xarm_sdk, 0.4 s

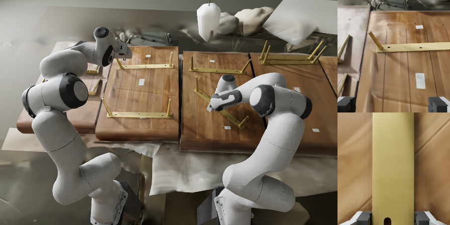R 589 -286 12, 0 0 -100, 70 -71 0, 41. L 727 367 272, 38 1 -92, 4 -100 0, 73. Camera -182 4 1112, 54 3 -84, 5 -100 0
right.set_servo_cartesian([589.1, -286.3, 12.1, 180.0, -0.2, 44.5])
right.set_gripper_position(445)
left.set_servo_cartesian([726.5, 367.0, 272.4, 179.8, -22.5, 2.2])
left.set_gripper_position(796)

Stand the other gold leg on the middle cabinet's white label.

right.set_servo_cartesian([571.4, -291.3, 40.3, 179.9, -0.2, 50.9])
right.set_gripper_position(0)
left.set_servo_cartesian([726.6, 367.1, 272.3, 179.8, -22.5, 2.2])
left.set_gripper_position(802)
